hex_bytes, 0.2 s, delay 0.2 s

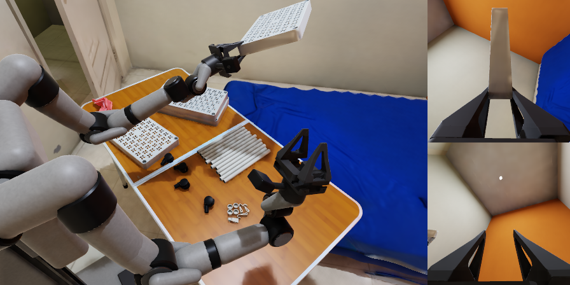R 190 377 360, 16 -94 30, 32 -24 -91, 53. L 90 423 806, 83 -22 51, 37 90 -22, 35. Camera 860, 0 73 69, 100 0 0

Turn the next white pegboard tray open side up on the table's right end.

80080080080080080067DCD08606D96AEB54813FFF
